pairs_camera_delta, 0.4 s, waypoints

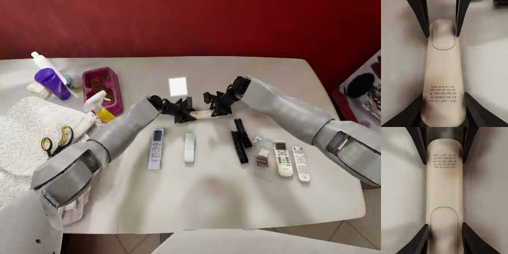R 107 -73 899, -48 41 77, -6 -90 43, 36. L 15 -58 914, 82 18 54, 5 92 -39, 44. Base. Head 0 64. Camera 811, 0 -43 -90

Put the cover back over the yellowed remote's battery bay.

R: position x=+6 y=-4 z=-12 rotation rx=+1.1 ry=-0.7 rz=-0.4 grip=-2 | L: position x=+0 y=+0 z=+0 rotation rx=-0.1 ry=-0.1 rz=-0.1 grip=-44 | base forward=+0 left=+0 turn_left=+0.0 | head pan=+0.0 tilt=+0.1
